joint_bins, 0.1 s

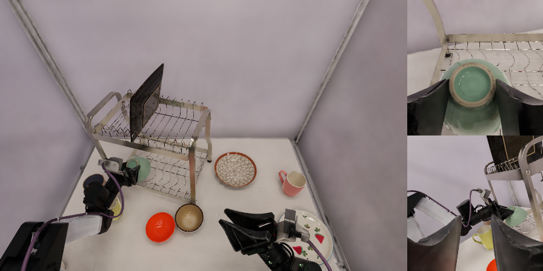R joints 43 22 15 40 -5 30, 159 -115 353, 56 64 53, 83 -41 -38, 34. L joints -3 93 31 68 12 0, 444 252 180, 97 -25 6, -25 -97 -2, 53. Camera -51 -56 877, 69 1 -72, 1 -100 0

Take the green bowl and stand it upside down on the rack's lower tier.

128 128 128 128 128 128 101 127 138 135 122 127 129 35
